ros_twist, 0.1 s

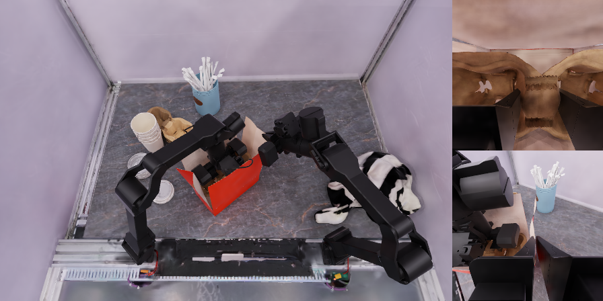R 297 -88 256, 55 66 -52, 70 -70 -15, 1. L 242 47 120, -9 -10 -99, -65 76 -2, 37. Camera -150 0 971, 49 4 -87, 1 -100 -4

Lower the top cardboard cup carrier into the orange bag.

right_twist: {linear: {x: 0.003, y: -0.003, z: 0.000}, angular: {x: 0.00, y: 0.00, z: 0.00}}
right_gripper: {position: 0.000}
left_twist: {linear: {x: -0.005, y: -0.009, z: -0.065}, angular: {x: 0.00, y: 0.00, z: 0.00}}
left_gripper: {position: 0.030}
